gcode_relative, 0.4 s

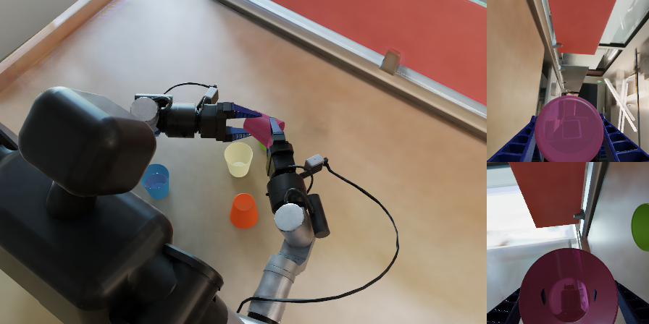R 509 -69 219, 76 65 -9, -11 -1 -99, 85. L 510 -27 220, 61 -79 -7, 11 0 99, 62. Camera -126 -432 1300, 42 29 -86, 57 -82 0

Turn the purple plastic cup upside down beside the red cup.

T1 G91 G1 X-18.6 Y-41.3 Z1.0 A0.3 B-0.2 C0.4 S103.4
T2 G91 G1 X-8.3 Y3.4 Z-3.1 A2.7 B-1.5 C-1.4 S56.9
